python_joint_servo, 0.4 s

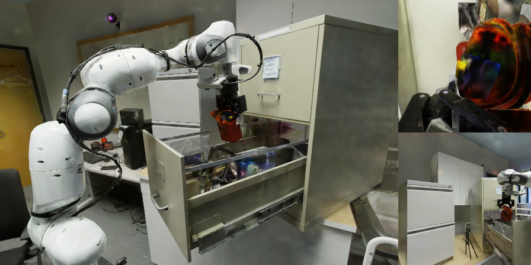R joints 2 7 -31 -70 5 84 -1, 537 -249 433, 15 -5 -99, 43 90 2, 75. Camera -165 -553 590, 81 53 -24, 54 -84 -5
arm.servo_j([0.039, 0.117, -0.534, -1.226, 0.083, 1.470, -0.024])
arm.gripper.move(0.075)

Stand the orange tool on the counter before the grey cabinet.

arm.servo_j([0.112, 0.194, -0.449, -0.884, 0.083, 1.340, 0.029])
arm.gripper.move(0.035)
